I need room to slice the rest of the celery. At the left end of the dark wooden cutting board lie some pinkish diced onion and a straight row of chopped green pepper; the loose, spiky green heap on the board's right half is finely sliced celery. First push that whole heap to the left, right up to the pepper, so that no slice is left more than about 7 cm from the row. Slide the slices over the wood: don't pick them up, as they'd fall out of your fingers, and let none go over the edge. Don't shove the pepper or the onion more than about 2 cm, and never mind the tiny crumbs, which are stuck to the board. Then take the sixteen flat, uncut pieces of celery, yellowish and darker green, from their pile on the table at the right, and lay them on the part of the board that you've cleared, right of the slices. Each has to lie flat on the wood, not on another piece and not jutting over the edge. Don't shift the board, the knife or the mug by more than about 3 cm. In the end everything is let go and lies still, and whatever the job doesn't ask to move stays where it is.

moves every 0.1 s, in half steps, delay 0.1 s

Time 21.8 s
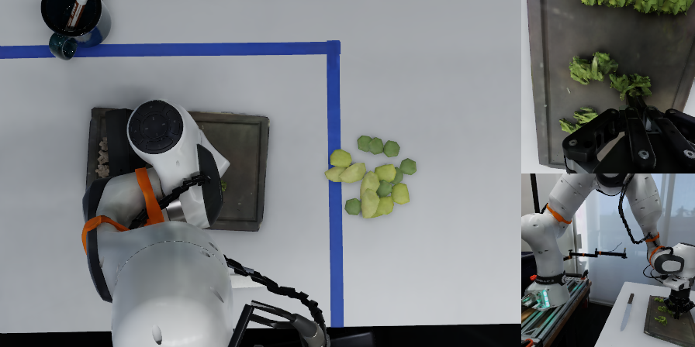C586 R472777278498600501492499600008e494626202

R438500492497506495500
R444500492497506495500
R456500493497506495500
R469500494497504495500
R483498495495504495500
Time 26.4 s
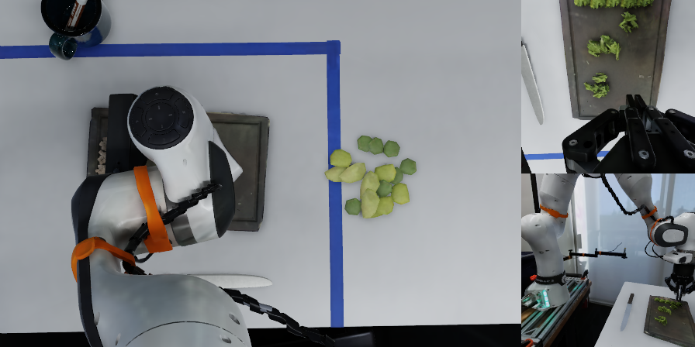C586 R481748276500600500505500600008e500608186

R499502504
hold
hold
hold
hold
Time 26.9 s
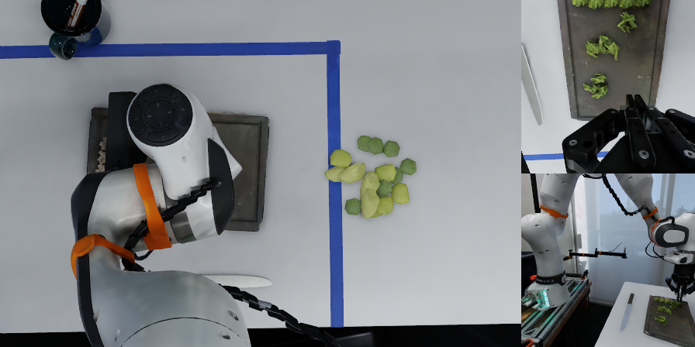C586 R481749276500600500505500600008e499609187

hold
R506528493
R512556487500498500500
R517576484500496500500
R521592483
R523598481502494501500
R523594483503492503500
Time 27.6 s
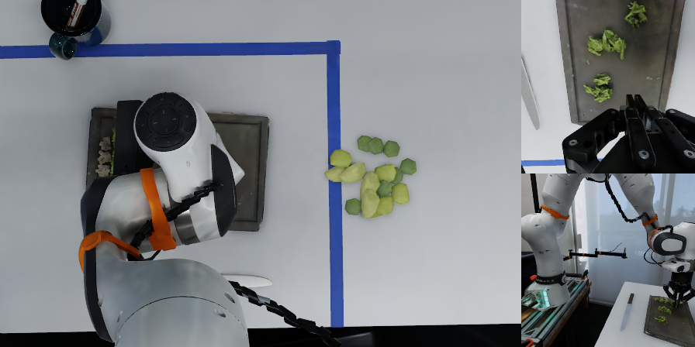C586 R482759274501600498505502600008e498613191

R537568468503490503500
R548542457503488505500
R552520450503488505500
R540504457505490505500
R531500461505490505500
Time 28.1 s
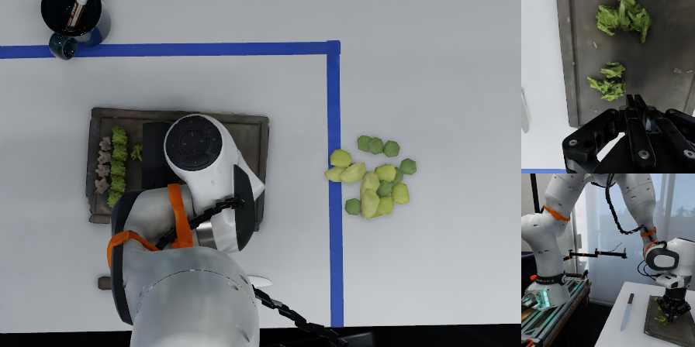C586 R490771269502600498501502600008e499618196

R522500464505490505500
R517500465505488505500
R516498469505490505500
R511494474505492505500
R507496481505494505500
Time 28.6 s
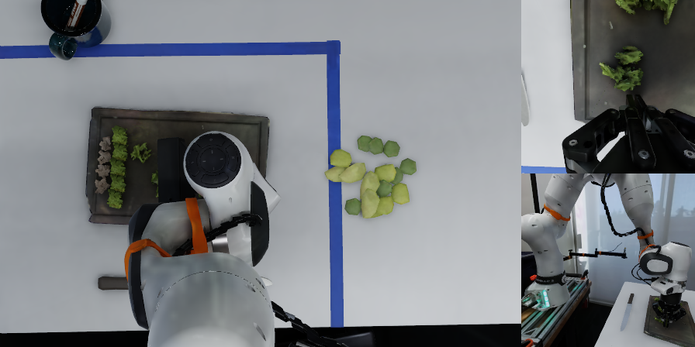C586 R495774264502600498497502600008e501618197

R502498486503494505500
R499504487503494505500
R499506489503494505500
R500510492503496503500
R500508492505496503500
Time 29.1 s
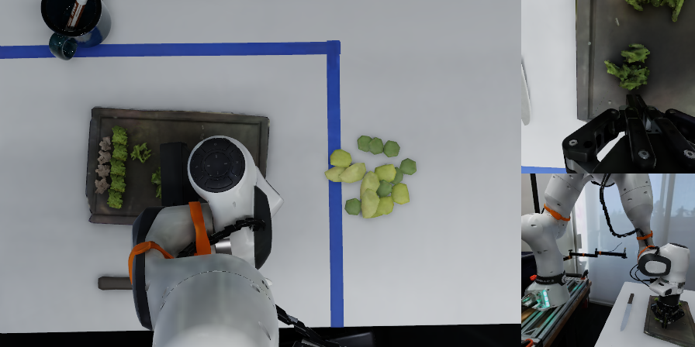C586 R495775263502600498496502600008e501618197

R500508494505496503500
R500504494505496503500
R500502494503496503500
R500500494503496503500
R500498494503496503500
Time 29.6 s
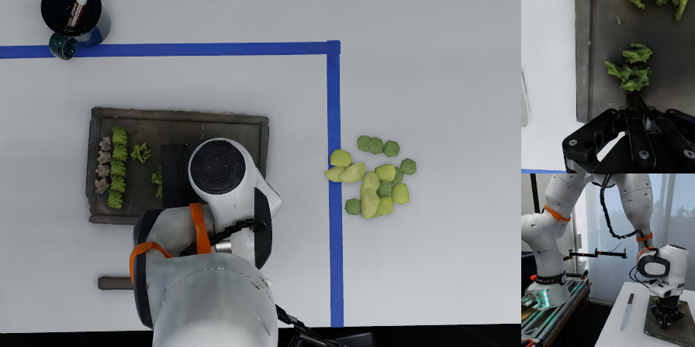C586 R495777263502600498496502600008e501618198

R500498494
R502498494
R501496496
R501494498
R501494498
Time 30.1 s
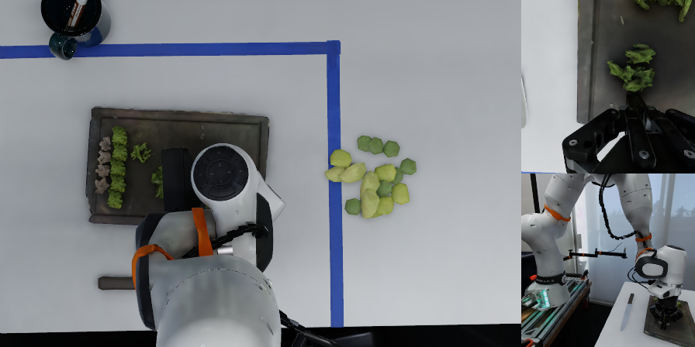C586 R495777262500600500494500600008e502618198

R501488498
R501482498
R488488499
R478496498
R462500496
R448502495
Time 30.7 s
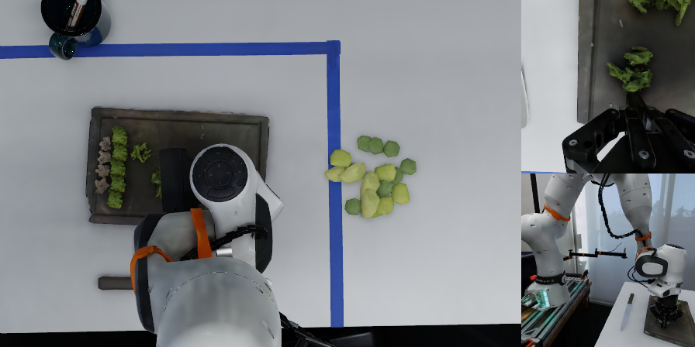C586 R494776263500600500494500600008e501618197

R435502495
R427502495
R424504499
R423504501
R424504505
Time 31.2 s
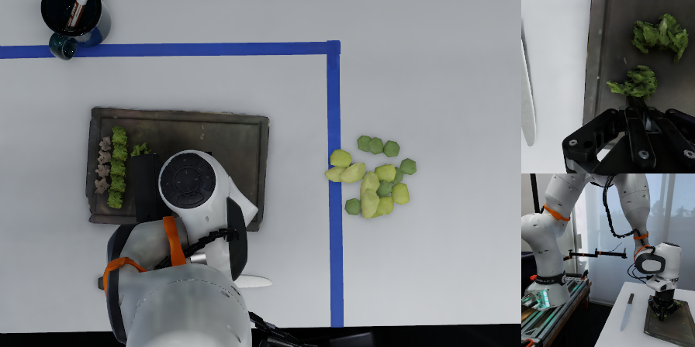C586 R483776260499600500492500600008e497618196

R426506505
R426508505499506498500
R426510505497506497500
R431512505497506497500
R436514506497504497500
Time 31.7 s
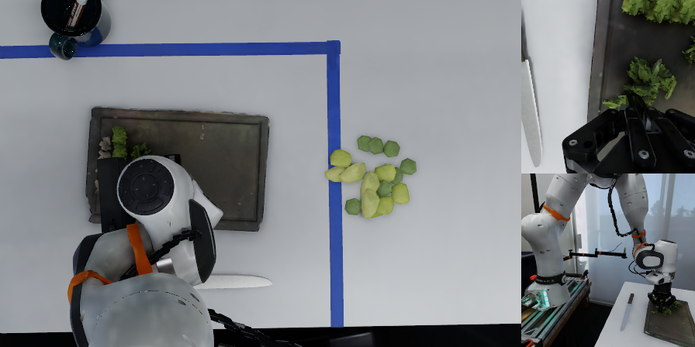C586 R470775260498600501493498600008e491618194

R449514507497504497500
R459514508497504495500
R469514508495506495500
R477512508497506495500
R489504510497504495500
